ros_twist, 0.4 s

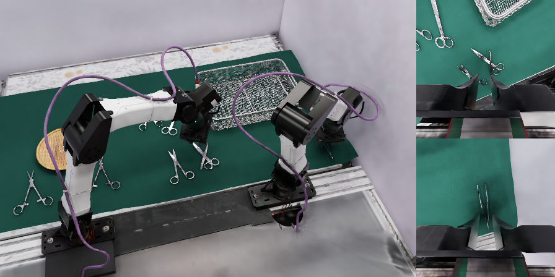R 141 -513 20, 39 -23 -89, -21 -97 15, 32. L 194 -83 93, 40 -24 -89, -48 -88 2, 30. Camera -510 49 1008, 60 -14 -78, -23 -97 0

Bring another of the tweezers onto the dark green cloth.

right_twist: {linear: {x: 0.001, y: 0.000, z: 0.000}, angular: {x: 0.00, y: 0.00, z: 0.00}}
right_gripper: {position: 0.032}
left_twist: {linear: {x: 0.002, y: -0.027, z: 0.002}, angular: {x: 0.01, y: 0.02, z: 0.00}}
left_gripper: {position: 0.029}
